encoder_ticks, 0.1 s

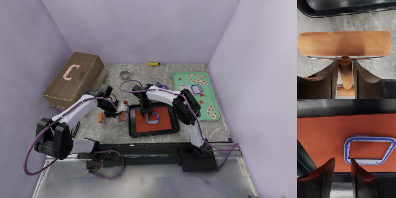R joints 49 123 92 -59 0 47, 231 0 37, 0 1 -100, 4 -100 -1, 31. L joints -18 78 51 -55 25 69, 216 196 93, 0 -45 -89, -100 -3 2, 23. Camera -120 9 862, 50 -3 -86, -2 -100 2
2607,3444,3092,1382,2045,2578,31,1848,2934,2631,1425,2330,2828,23

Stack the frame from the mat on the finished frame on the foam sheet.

2600,3457,3066,1409,2045,2571,30,1848,2934,2631,1425,2329,2828,0
